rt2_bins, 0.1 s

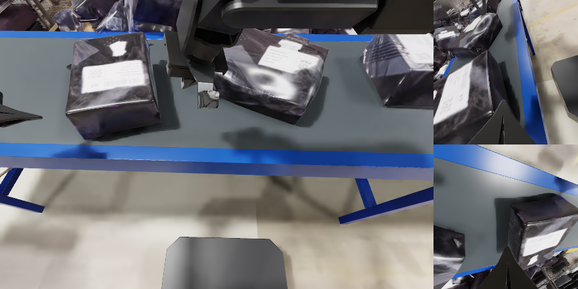R 522 103 191, 15 42 -90, -30 88 36, 0. L 456 411 159, 21 -89 -40, -89 0 -46, 0. Base. Camera 217 26 469, 50 2 -87, 2 -100 -1

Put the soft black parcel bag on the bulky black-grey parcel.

0 128 128 128 128 128 128 255 128 128 128 128 128 128 255 131 130 128
